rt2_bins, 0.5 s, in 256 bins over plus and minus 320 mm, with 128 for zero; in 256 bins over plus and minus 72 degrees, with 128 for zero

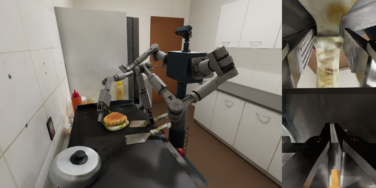R 644 125 209, 32 72 -62, -43 -47 -77, 0. L 341 249 210, -25 10 -96, -37 -93 0, 34. Camera 660 927 657, -32 -88 -34, -94 34 0

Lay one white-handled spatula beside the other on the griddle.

0 125 130 129 128 128 128 255 137 124 127 128 128 128 255
